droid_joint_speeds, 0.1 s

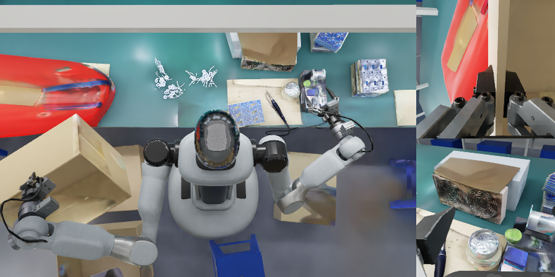R joints -92 72 104 117 24 -30 -81, 296 -449 224, 89 37 -26, 39 -92 0, 98. L joints 155 -81 -149 -95 -34 -36 79, -77 675 399, 64 37 -68, -55 -39 -74, 5. Camera -121 24 1600, 15 0 -99, 0 -100 0

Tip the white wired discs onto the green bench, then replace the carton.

[0.00, 0.00, 0.00, 0.00, 0.00, 0.00, 0.00, 0.00, 0.00, 0.04, 0.22, -0.03, 0.21, 0.01, 0.05, 1.00]
